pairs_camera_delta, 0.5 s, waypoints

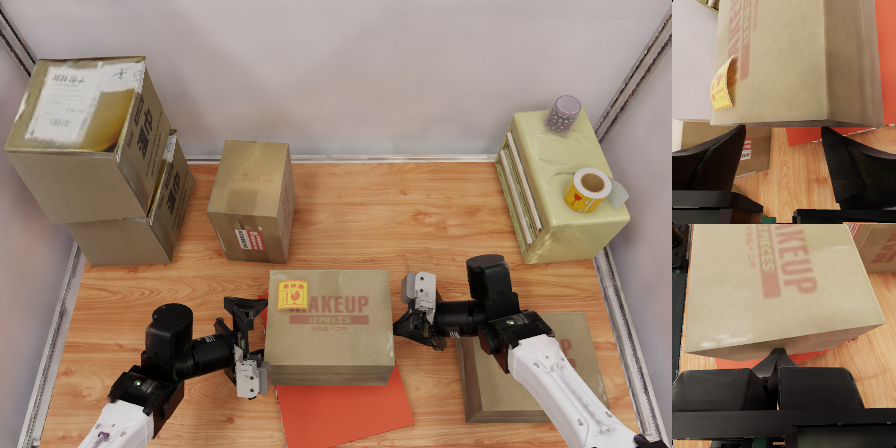R 100 180 900, -91 10 40, 14 -84 52, 0. L -122 182 909, 85 -14 52, 0 97 25, 87. Camera 1027, -1 -49 -87

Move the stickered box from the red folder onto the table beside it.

R: position x=+21 y=-82 z=+14 rotation rx=+7.3 ry=-3.6 rz=+4.9 | L: position x=+68 y=-79 z=-4 rotation rx=+4.9 ry=+13.7 rz=+5.9 grip=+1
